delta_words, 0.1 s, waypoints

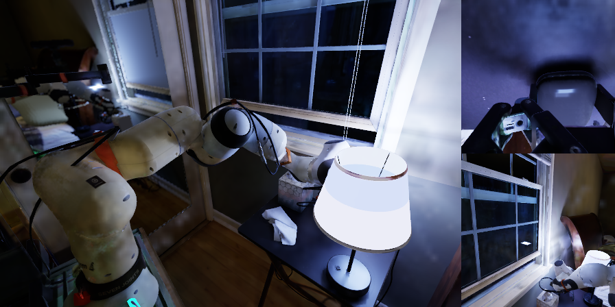R 439 667 618, 29 91 -30, 71 0 70, 63. Camera 686, -3 46 89, 100 7 0

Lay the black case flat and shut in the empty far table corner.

R left 1 up 2 tipaway 0 close 40
